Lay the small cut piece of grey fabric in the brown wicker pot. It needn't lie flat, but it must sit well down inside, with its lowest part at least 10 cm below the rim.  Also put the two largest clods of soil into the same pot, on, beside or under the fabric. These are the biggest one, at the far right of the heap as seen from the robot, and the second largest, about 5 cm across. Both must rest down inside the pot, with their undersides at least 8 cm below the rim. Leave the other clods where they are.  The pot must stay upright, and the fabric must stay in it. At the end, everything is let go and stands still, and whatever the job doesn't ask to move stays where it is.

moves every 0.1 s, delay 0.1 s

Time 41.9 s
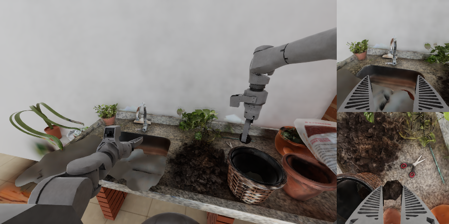C528 R596605385503600495556502583049e606505311 L453606384503540592600499497119e438600230 E500527

R477478451503474503490
R475488447504475502490
R474494444503476502490
R476495447503478502490
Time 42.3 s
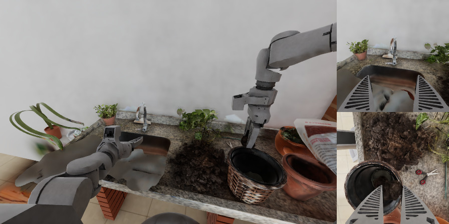C528 R587599364501600498523501597049e619495295 L453606384503540592600499497119e438600230 E500527

R485498462503484502490
R492500475503490501490
R498500489502495500490e505497487
R500499498e501495495
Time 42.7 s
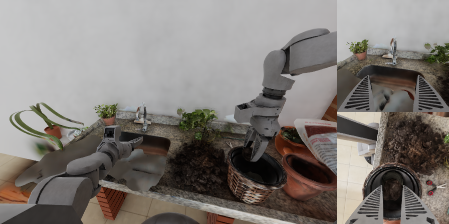C528 R581599349500600501503499600049e625495283 L452606384503540592600499497119e438600230 E500527

R501498502
hold
hold
hold
hold
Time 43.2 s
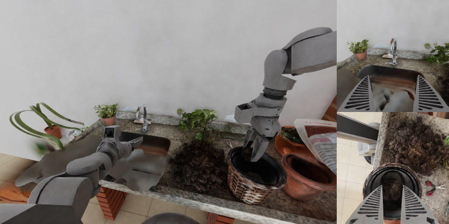C528 R581599349500600502502498600049e625494282 L452606384503540592600499497119e438600230 E500527

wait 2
R501512500501500500490
R501524500503500500490
R501541497
R502552498501501500490
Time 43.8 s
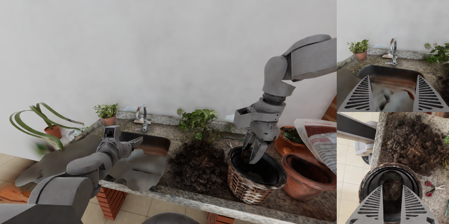C528 R581605350499600505502495600048e626497282 L452606384503540592600499497119e438600230 E500527

R502556496
R501554494e502530510
R500540496e501525508
R501531495
